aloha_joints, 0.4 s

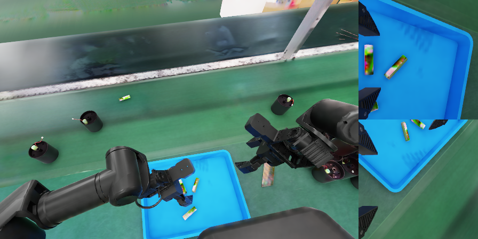R joints -49 -77 46 -138 -128 68 -46, 311 -196 151, 25 24 -94, 68 -73 0, 87. L joints -55 50 -73 -134 73 72 10, 269 25 35, 9 -40 -91, -97 -23 0, 87. Camera 142 73 784, 49 -10 -87, -19 -98 0
[-0.969, 0.869, -1.279, -2.345, 1.279, 1.250, 0.183, 0.81, -0.860, -1.346, 0.811, -2.411, -2.230, 1.181, -0.799, 0.81]

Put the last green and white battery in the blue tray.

[-1.045, 0.871, -1.285, -2.356, 1.400, 1.255, 0.244, 0.82, -0.860, -1.346, 0.811, -2.411, -2.230, 1.181, -0.799, 0.81]
